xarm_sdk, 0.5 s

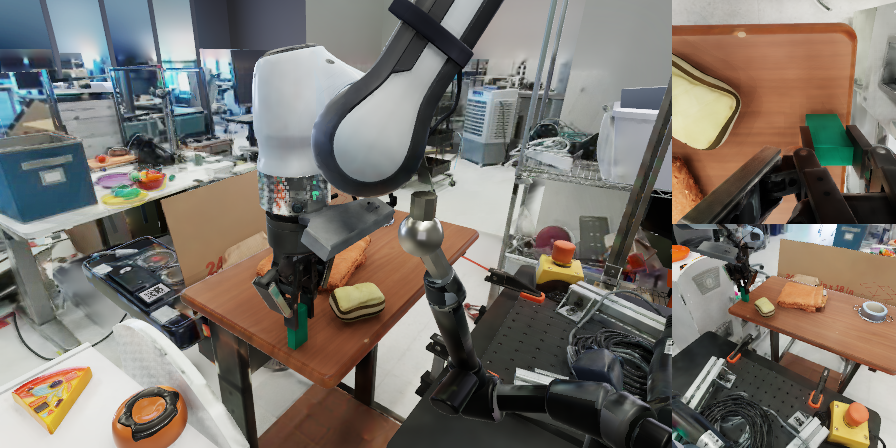R 493 288 53, 1 0 -100, -7 100 0, 29. Camera 157 597 392, 60 -69 -40, -76 -65 0
arm.set_servo_cartesian([492.6, 287.9, 52.9, 179.9, 0.3, -175.9])
arm.set_gripper_position(280)

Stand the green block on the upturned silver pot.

arm.set_servo_cartesian([494.0, 289.4, 49.9, 180.0, -0.3, -176.0])
arm.set_gripper_position(2)
